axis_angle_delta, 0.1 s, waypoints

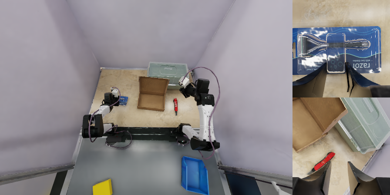R 266 -269 311, 71 40 -58, 67 -63 38, 36. L 290 303 40, 70 -10 -71, -14 -99 -1, 39. Camera -160 20 978, 47 -1 -88, 0 -100 2

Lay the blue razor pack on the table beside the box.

right position: 0.0 0.1 0.0; rotation: 0.47 0.78 0.40 0.3; gripper: 3.6
left position: 0.3 -0.1 -1.0; rotation: -0.34 -0.78 -0.53 2.9; gripper: 0.0
